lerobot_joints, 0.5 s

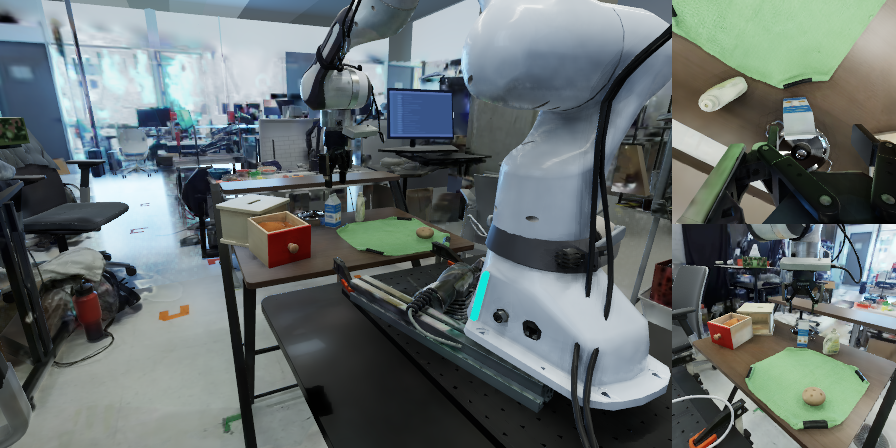R joints -1 38 3 -94 -3 133 -32, 694 16 141, 2 -1 -100, -58 82 -2, 74. Camera -311 396 350, 89 -34 -30, -35 -94 0
{"j1.pos": -0.9, "j2.pos": 38.1, "j3.pos": 2.7, "j4.pos": -93.7, "j5.pos": -3.4, "j6.pos": 133.4, "j7.pos": -31.6, "grip.pos": 83}

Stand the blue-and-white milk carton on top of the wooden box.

{"j1.pos": -1.3, "j2.pos": 43.6, "j3.pos": 3.5, "j4.pos": -85.8, "j5.pos": -3.2, "j6.pos": 130.0, "j7.pos": -34.9, "grip.pos": 83}
